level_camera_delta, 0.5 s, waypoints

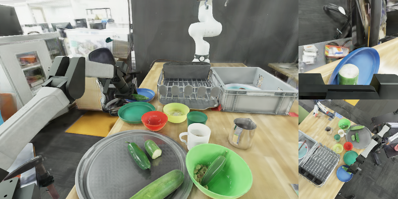R -94 380 774, 16 80 58, 19 -60 78, 32. Camera 405, -2 46 89, 100 5 0

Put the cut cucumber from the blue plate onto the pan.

R500466502503499500490
